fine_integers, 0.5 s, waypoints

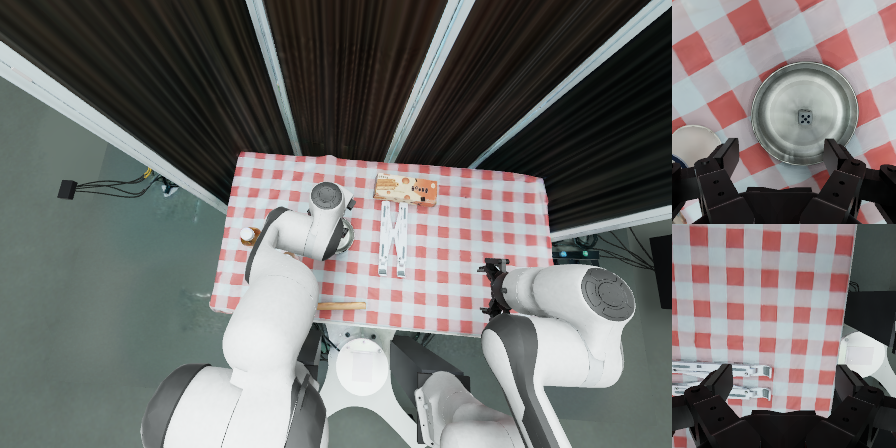R 337 -238 307, 1 0 -100, -100 -4 -1, 85. L 511 164 105, 0 1 -100, -50 -87 -1, 70. Camera 317 132 1025, 22 1 -98, 7 -100 1
33669,-23831,30667,-22586,21764,-130,8490,51123,16443,10510,-30266,8059,61,7025

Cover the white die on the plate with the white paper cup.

33669,-23831,30667,-22586,21764,-130,8490,53154,28763,12620,-30730,6381,169,7054
